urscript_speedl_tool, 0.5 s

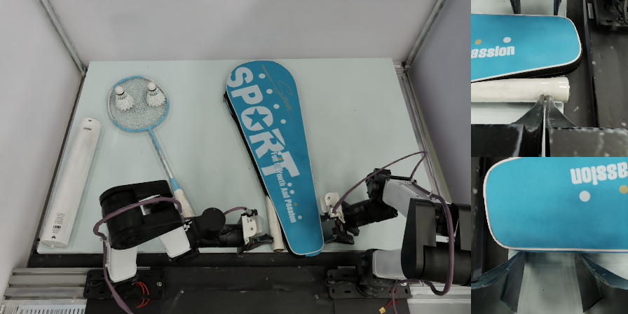R 217 929 321, -78 62 -4, -5 0 100, 56. L 68 918 291, 97 24 8, 9 -1 -100, 0. Camera 947, -2 86 51, 100 2 0

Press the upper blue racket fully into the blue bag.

speedl(in_tool([0.006, -0.002, 0.012, 0.00, 0.06, -0.03]), a=5) # right
rq_move(87) # right
speedl(in_tool([0.013, 0.001, 0.017, 0.00, 0.04, 0.01]), a=5) # left
rq_move(255) # left
